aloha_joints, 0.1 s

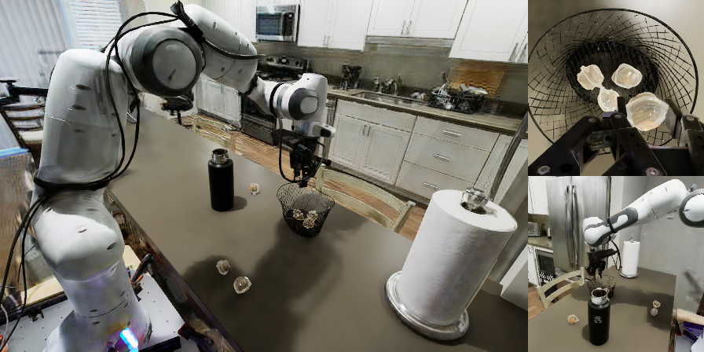R joints 1 21 -5 -99 -2 114 15, 624 -42 149, -10 -5 -99, 29 95 -8, 41. Camera -15 -498 594, 62 62 -48, 72 -70 4
[0.025, 0.363, -0.084, -1.724, -0.033, 1.992, 0.259, 0.46]

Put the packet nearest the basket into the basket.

[-0.055, 0.265, -0.079, -1.891, 0.017, 2.054, 0.018, 0.47]
